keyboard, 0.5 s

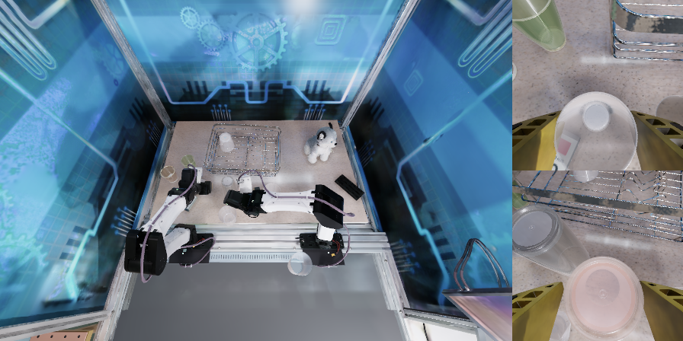R -58 837 372, -18 72 67, 98 4 22, 81. L -287 884 432, 0 82 58, 100 0 0, 71. Camera 953, 0 86 51, 100 0 0

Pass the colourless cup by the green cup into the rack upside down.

R> d4 r45 s7 e1 j3 L> d1 r49 s1 i1 l6 x41
